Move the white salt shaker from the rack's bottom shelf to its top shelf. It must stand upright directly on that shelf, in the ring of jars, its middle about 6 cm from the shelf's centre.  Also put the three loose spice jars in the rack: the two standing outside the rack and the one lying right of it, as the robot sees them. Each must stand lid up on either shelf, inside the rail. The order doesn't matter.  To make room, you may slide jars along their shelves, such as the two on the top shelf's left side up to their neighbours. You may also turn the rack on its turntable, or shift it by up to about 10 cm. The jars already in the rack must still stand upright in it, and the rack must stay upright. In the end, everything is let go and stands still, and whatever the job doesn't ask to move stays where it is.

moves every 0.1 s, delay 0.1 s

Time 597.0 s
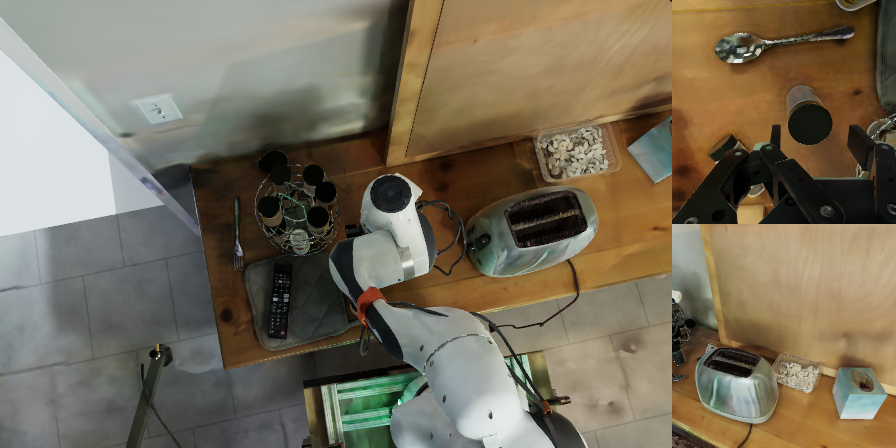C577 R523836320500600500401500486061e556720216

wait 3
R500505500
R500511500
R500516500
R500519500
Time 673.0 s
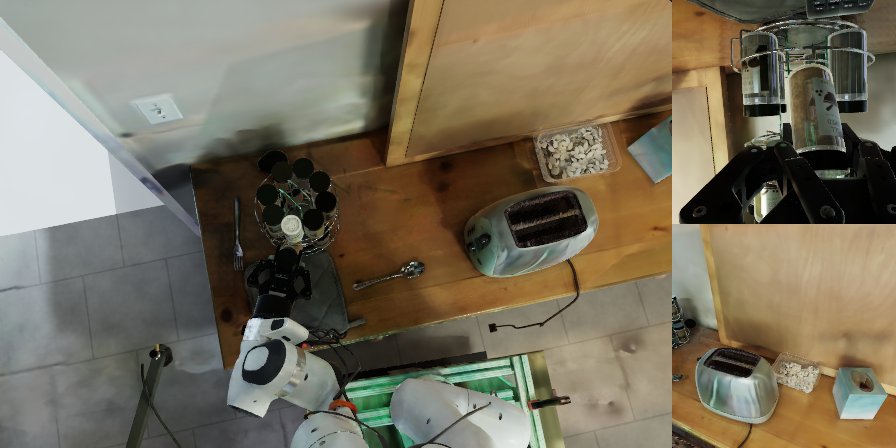C577 R476833313519530593402496522043e529730199

hold
R501502501502499499490
R501504502503499499490
R502506504504498498490
R503506505504499498490
R503505506503499499490
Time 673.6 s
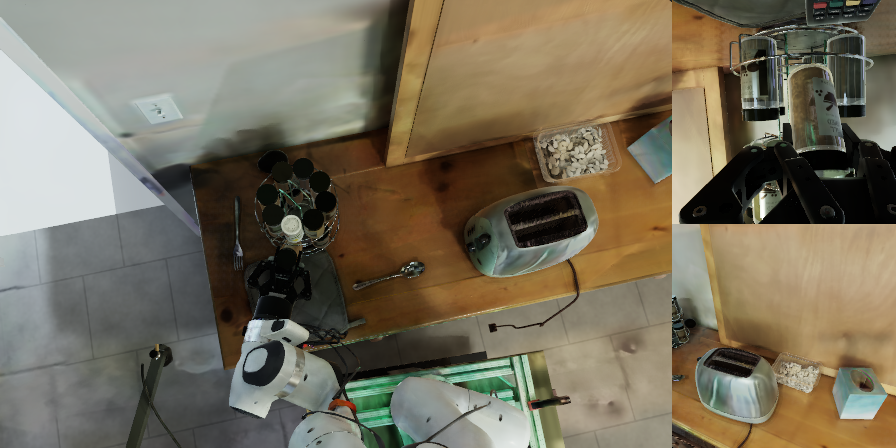C577 R476834313518529594402496520043e528730199

R503506507e485516482
R502506507e484517480
R501506507
R501507507500499500490
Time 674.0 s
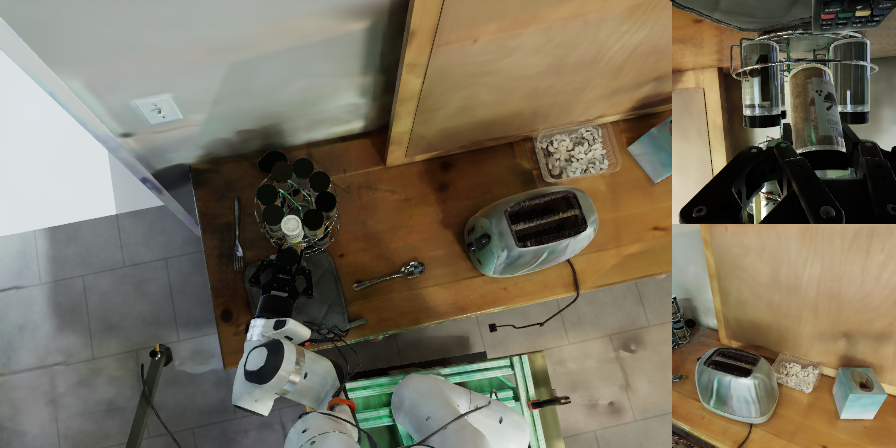C577 R477836314518527594402497520043e525732198

R501508506498500500490
R501507505496500501490
R500505505495500502490e497504493
R500503504493500502490e502501496
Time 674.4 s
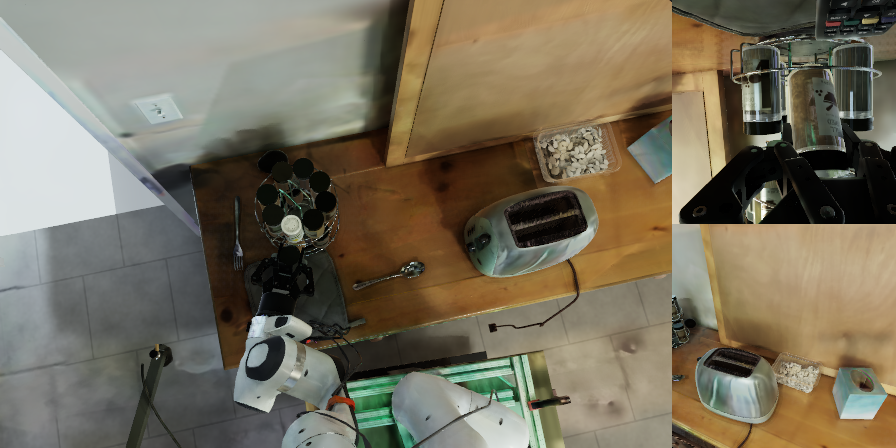C577 R477838315518529594402497520043e523733197

R500501504492500502490
R501500504489500501490
R501501502487499501490
R502503501484499502490
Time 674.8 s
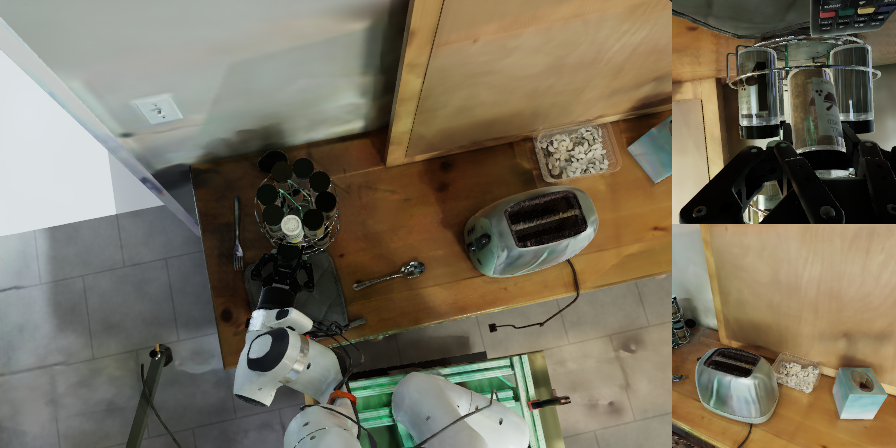C577 R477837318517535592402495520043e525731199

R503505500483500502490
R504506501482500502490
R504507502483500502490
R503510501482499502490
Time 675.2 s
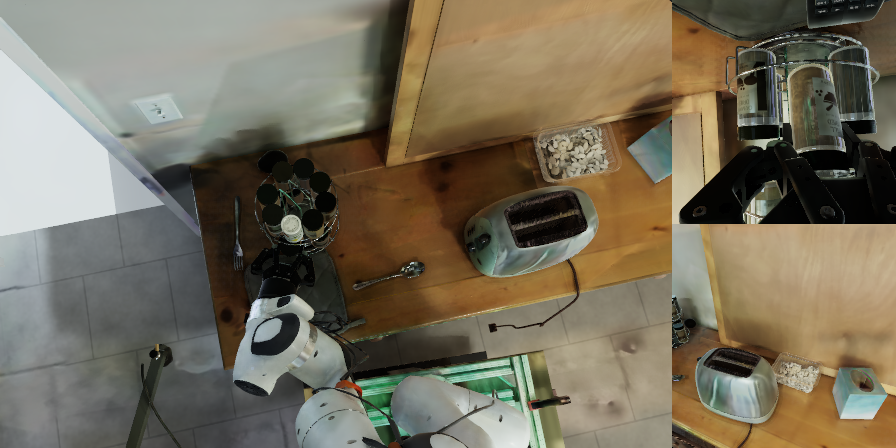C577 R477837319516548587402495521043e530727204

R502510501482499502490
R501512500483499502490
R499512499484499503490
R497510497488498502490
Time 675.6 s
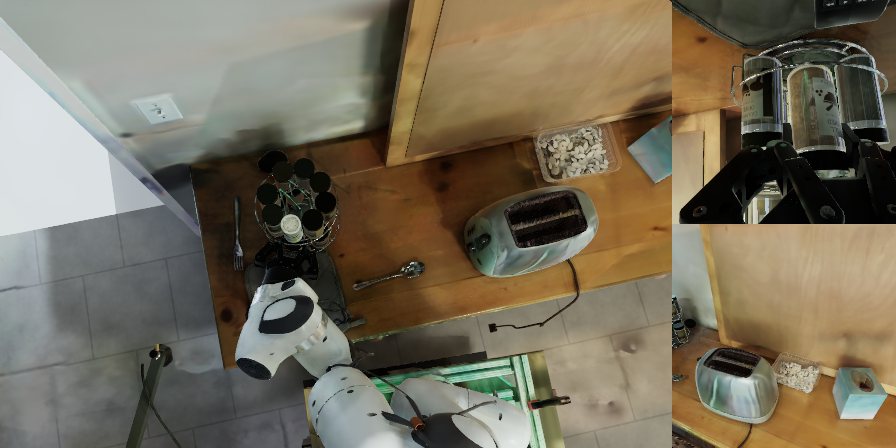C577 R479839321516558580403496523043e533724210

R497513496488498502490
R500500500500500500490
R500500500500500500490
hold
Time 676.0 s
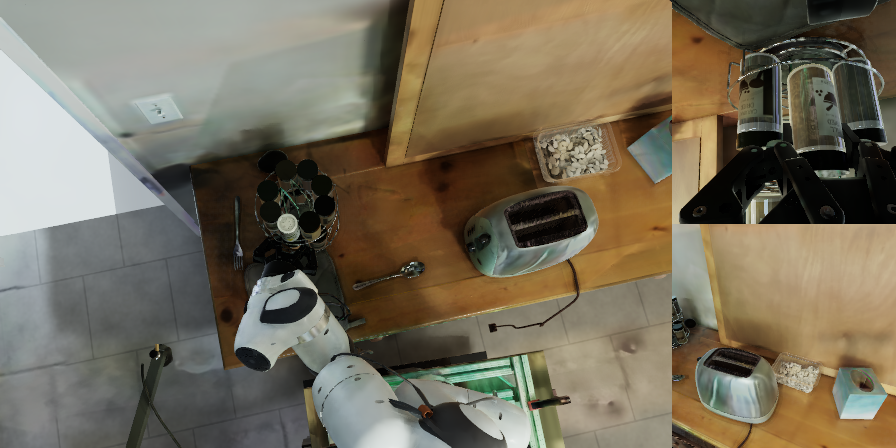C577 R478839322515561578403496522043e534724213

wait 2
R499500498
R497500496
R496500494500500499490
R495500493
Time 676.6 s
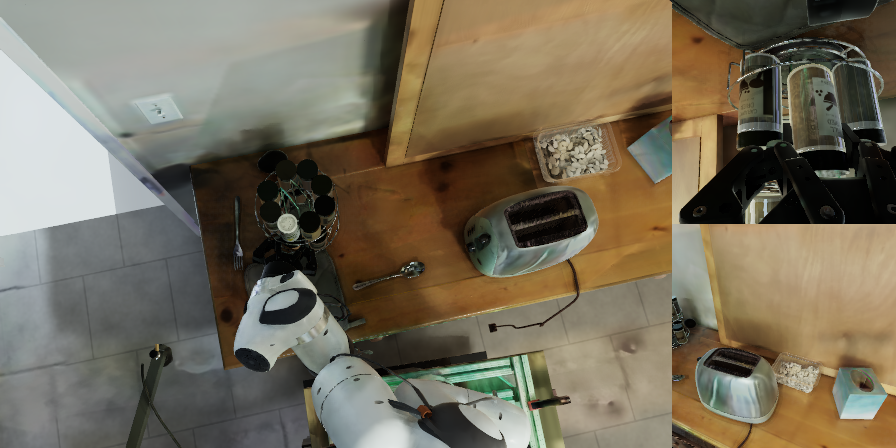C577 R477839322515561578403496522043e534724213

R494500493
R494499493499500499490
R495499495
R497498496
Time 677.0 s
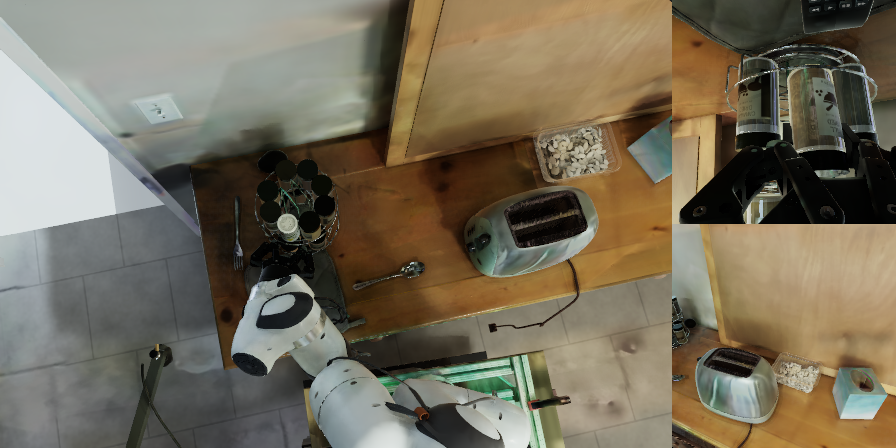C577 R476839320515560578402497521043e534724212

R498499497
R498499497
R498499497
R498499497
R498499497
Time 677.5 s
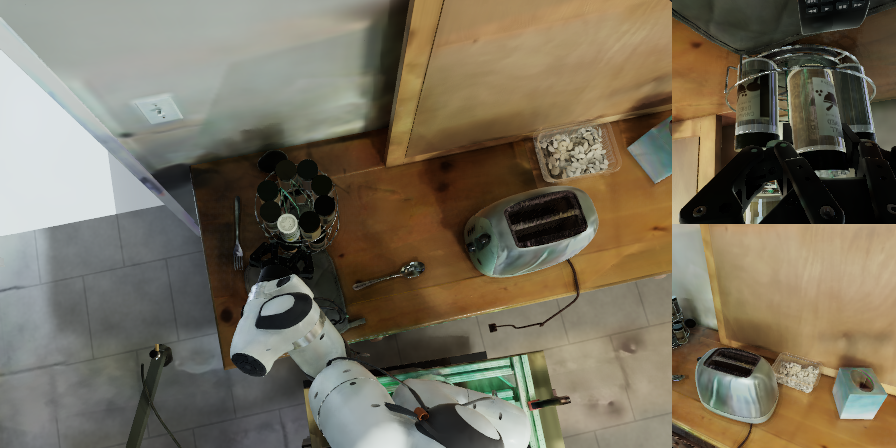C577 R476839320516560578403497522043e534724212

R499499498
hold
hold
hold
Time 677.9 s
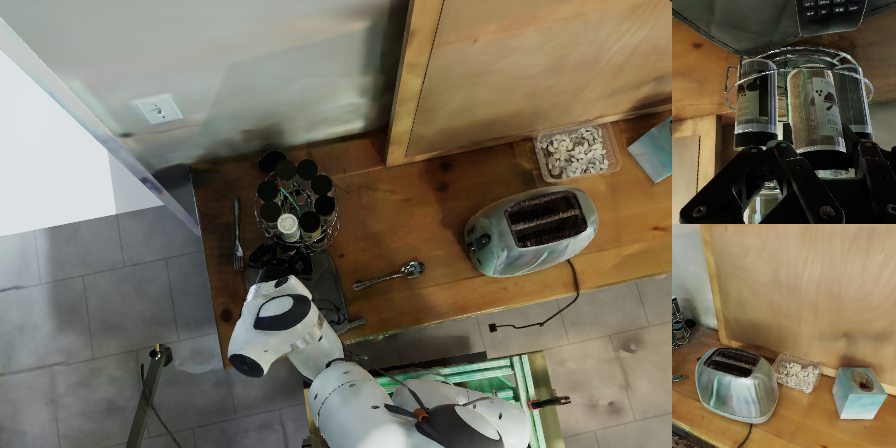C577 R476839320516561578402498522043e534724212

hold
R500503500500501501490
R501506501499502501490
R500509502498502501490
